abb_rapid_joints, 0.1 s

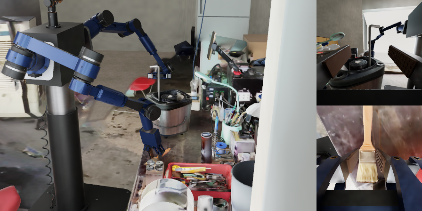R joints -19 68 -64 96 43 -23, 467 -93 46, 10 32 -94, 95 -30 0, 38. L joints 59 32 -56 140 106 146, 367 400 294, 20 -95 26, -98 -21 0, 74. Camera 857 -1698 969, -21 90 -37, 97 23 0
T_ROB_R: MoveAbsJ [-19.3,68.4,-64.0,95.7,42.7,-23.1], vmax, fine, tool0;
T_ROB_R: g_MoveTo 37.9;
T_ROB_L: MoveAbsJ [58.7,31.5,-55.7,140.1,106.4,145.9], vmax, fine, tool0;
T_ROB_L: g_MoveTo 74.5;

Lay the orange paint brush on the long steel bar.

T_ROB_R: g_MoveTo 23.8;
T_ROB_L: g_MoveTo 75.4;
